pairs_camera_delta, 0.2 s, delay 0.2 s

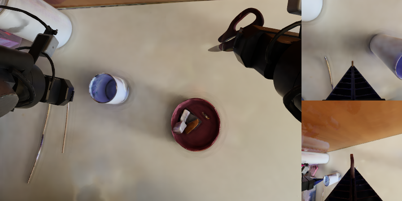R 154 -113 616, -25 -52 81, 94 8 34, 6. L -191 -18 862, 30 1 95, 93 20 -30, 2. Camera 861, -24 -8 -97

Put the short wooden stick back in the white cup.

R: position x=+0 y=+0 z=+0 rotation rx=+0.0 ry=+0.0 rz=+0.1 grip=-6 | L: position x=+15 y=-20 z=-64 rotation rx=+15.3 ry=+9.1 rz=+1.5 grip=-2
